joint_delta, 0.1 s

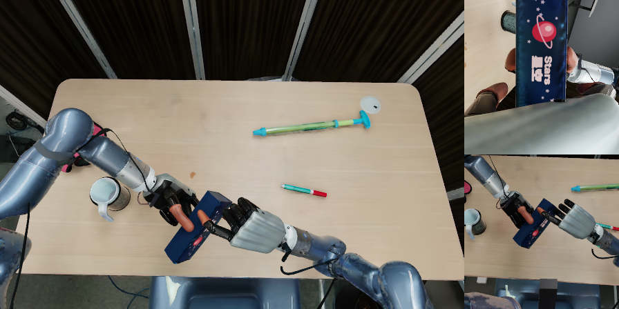R joints 43 -111 12 -45 -128 105 -20, 312 24 315, 29 88 -37, -15 43 89, 84, tips -7 79 135, -12 149 144, -20 84 86, -32 86 70, -46 89 58. L joints -62 -89 -69 -45 -117 92 142, 284 61 294, -66 -72 23, 13 -41 -90, 54, tips 2 88 126, 16 131 141, 21 81 89, 33 83 70, 50 84 62. Camera 217 -14 892, 36 2 -93, 5 -100 0

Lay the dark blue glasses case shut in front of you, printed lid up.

R501499501503501500502459t501511490i497487500 L500500500500500500501488t500500500
